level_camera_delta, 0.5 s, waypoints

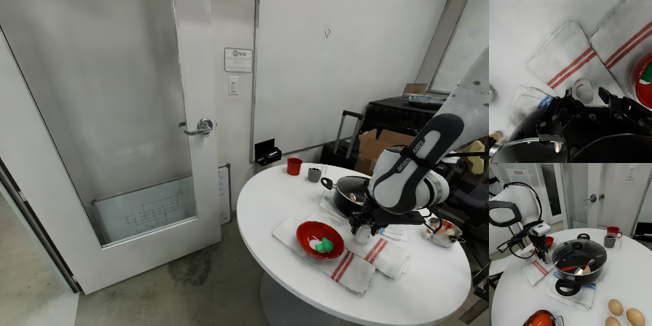R 456 560 523, 0 100 0, -100 0 1, 64. Camera 605, 1 47 88, 100 -3 0

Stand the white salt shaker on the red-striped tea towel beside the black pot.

R501498497500500499511
